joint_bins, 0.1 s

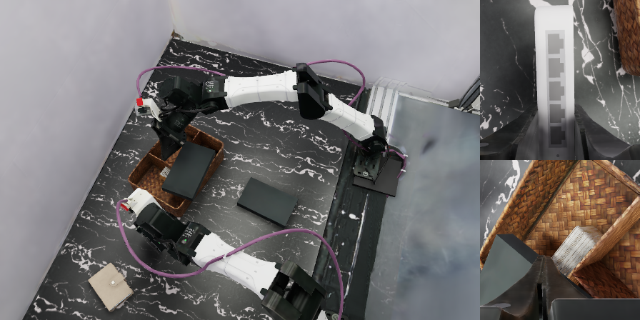R joints 17 141 130 -29 -29 19, 571 -37 138, 50 65 -57, 39 -75 -53, 0. L joints -14 113 90 -21 6 6, 504 169 124, 66 -28 -70, -37 -93 2, 22. Camera 193 420 1166, 14 -44 -89, -95 -31 0

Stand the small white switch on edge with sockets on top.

128 128 127 128 128 128 0 128 130 129 128 128 127 1
